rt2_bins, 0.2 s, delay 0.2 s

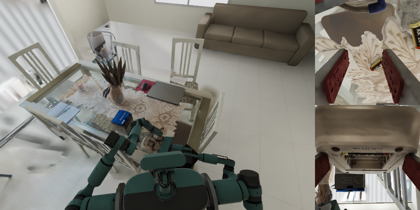R 410 19 52, 42 79 -44, -89 46 0, 71. L 495 -3 82, 17 -30 -94, 67 73 -11, 31. Camera -90 20 1130, 65 -4 -76, -10 -99 -3

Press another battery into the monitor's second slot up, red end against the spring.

0 128 128 128 128 128 128 45 146 121 116 123 112 103 163
